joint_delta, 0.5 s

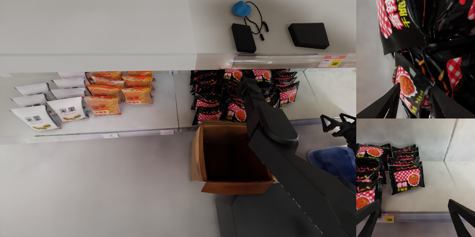R joints 3 4 -1 -104 -4 1 33, 447 -226 202, 92 0 -38, 1 -100 0, 99. L joints 59 -9 -97 29 1 0 -9, 697 120 130, 82 -18 -54, -53 11 -84, 43. Camera 245 573 820, 35 -13 -93, -10 -99 10

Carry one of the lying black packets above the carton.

R500500500500500500500499 L491552500387500512552501
